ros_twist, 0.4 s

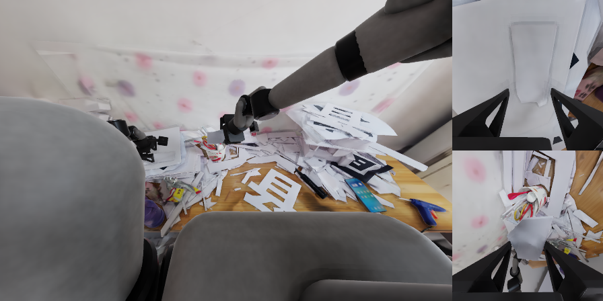R 479 65 255, 47 43 -77, -78 -21 -59, 59. L 515 440 93, 13 -4 -99, -98 -18 -12, 76. Base. Camera 62 58 588, 70 0 -71, 0 -100 1

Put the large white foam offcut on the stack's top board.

right_twist: {linear: {x: 0.005, y: 0.007, z: 0.009}, angular: {x: 0.02, y: -0.03, z: 0.01}}
right_gripper: {position: 0.048}
left_twist: {linear: {x: 0.000, y: 0.000, z: 0.025}, angular: {x: 0.00, y: 0.00, z: 0.00}}
left_gripper: {position: 0.077}
cmd_vel: {linear: {x: 0.000, y: 0.000}, angular: {z: 0.000}}
